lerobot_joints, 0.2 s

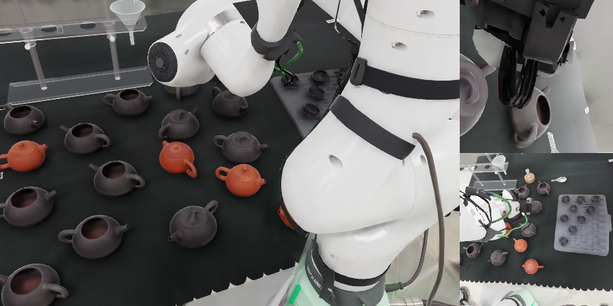R joints -3 9 16 -142 -100 124 -1, 571 18 149, 69 -32 -65, 43 90 1, 67, tips -11 -85 261, -13 10 267, -38 -48 187, -55 -49 184, -73 -50 175. Camera -247 307 724, 66 -27 -70, -35 -94 4
{"j1.pos": -3.0, "j2.pos": 8.8, "j3.pos": 15.5, "j4.pos": -141.5, "j5.pos": -99.9, "j6.pos": 124.3, "j7.pos": -0.8, "grip.pos": 71, "thumb_x.pos": -11.5, "thumb_y.pos": -84.7, "thumb_z.pos": 260.7, "index_x.pos": -13.0, "index_y.pos": 9.7, "index_z.pos": 266.9, "middle_x.pos": -37.7, "middle_y.pos": -48.3, "middle_z.pos": 187.5, "ring_x.pos": -55.5, "ring_y.pos": -48.7, "ring_z.pos": 183.6, "little_x.pos": -73.4, "little_y.pos": -50.3, "little_z.pos": 174.9}

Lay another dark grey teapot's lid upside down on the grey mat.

{"j1.pos": -4.2, "j2.pos": 11.5, "j3.pos": 14.7, "j4.pos": -141.5, "j5.pos": -105.5, "j6.pos": 124.1, "j7.pos": 3.1, "grip.pos": 77, "thumb_x.pos": -11.7, "thumb_y.pos": -83.9, "thumb_z.pos": 260.8, "index_x.pos": -13.0, "index_y.pos": 9.6, "index_z.pos": 266.9, "middle_x.pos": -37.7, "middle_y.pos": -48.3, "middle_z.pos": 187.5, "ring_x.pos": -55.5, "ring_y.pos": -48.7, "ring_z.pos": 183.5, "little_x.pos": -73.4, "little_y.pos": -50.3, "little_z.pos": 174.9}
